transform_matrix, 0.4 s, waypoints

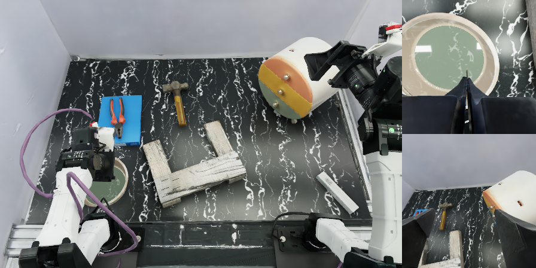R 329 -261 442, 97 25 -5, 21 -92 -34, 91. L 180 320 83, 42 -1 -91, -2 -100 0, 0. Camera -172 33 944, 50 0 -86, 1 -100 0
right matrix: 0.133 0.214 0.968 0.329 -0.317 -0.916 0.246 -0.261 0.939 -0.339 -0.054 0.442; gripper: 0.091
left matrix: 0.909 -0.021 0.416 0.180 -0.019 -1.000 -0.009 0.320 0.416 0.001 -0.909 0.083; gripper: 0.000

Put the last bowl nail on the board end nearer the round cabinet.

right matrix: 0.133 0.214 0.968 0.329 -0.316 -0.916 0.246 -0.260 0.939 -0.339 -0.054 0.442
left matrix: 0.824 -0.426 0.373 0.200 -0.390 -0.905 -0.173 0.180 0.411 -0.003 -0.912 0.094
